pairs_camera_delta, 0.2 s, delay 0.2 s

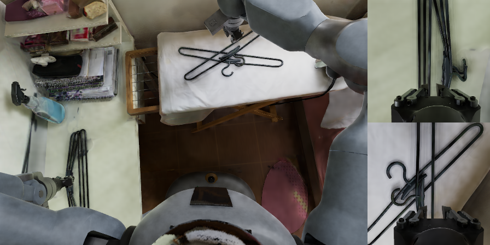R 181 -323 877, 17 2 99, -56 -82 11, 29. L -439 219 882, -6 8 99, -99 14 -7, 16. Camera 869, -11 -23 -97

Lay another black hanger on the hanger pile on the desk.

R: position x=+8 y=+5 z=+51 rotation rx=-0.6 ry=+0.0 rz=+0.0 grip=-8 | L: position x=+0 y=+0 z=+0 rotation rx=+0.0 ry=-0.1 rz=+0.1 grip=+1
